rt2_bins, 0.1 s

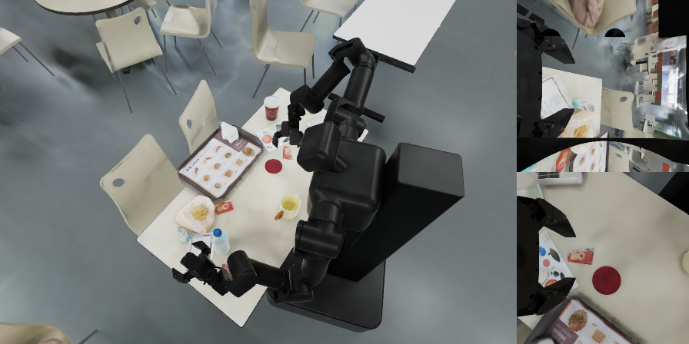R 223 -356 45, 1 0 -100, 95 31 1, 99. L 480 336 114, 78 -24 -59, -27 -96 2, 108. Camera 92 585 1312, 15 -50 -85, -96 -29 0

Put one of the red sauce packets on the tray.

0 128 128 126 129 129 128 59 128 128 128 128 128 128 0
